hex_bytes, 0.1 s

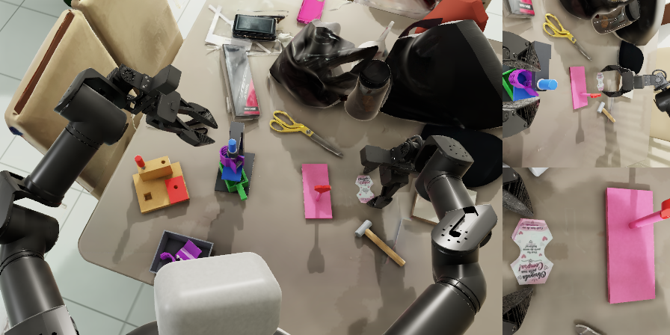R 351 1165 474, -31 95 1, 2 0 100, 92. L -82 910 514, 76 64 -10, -13 0 -99, 36. Camera 1164, 1 91 42, 100 -1 0

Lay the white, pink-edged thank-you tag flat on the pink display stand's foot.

8008008008008008000048008008008008008009C9
